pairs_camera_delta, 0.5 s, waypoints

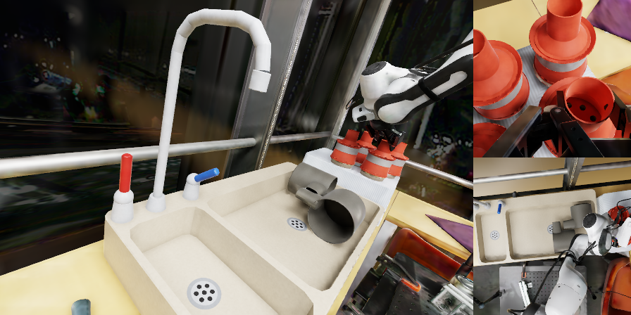R 588 -47 910, 48 66 57, 41 41 -82, 46. Camera 428, 23 -91 -34

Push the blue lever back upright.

position x=-1 y=+1 z=-3 rotation rx=-0.5 ry=-0.1 rz=+0.0 grip=+19
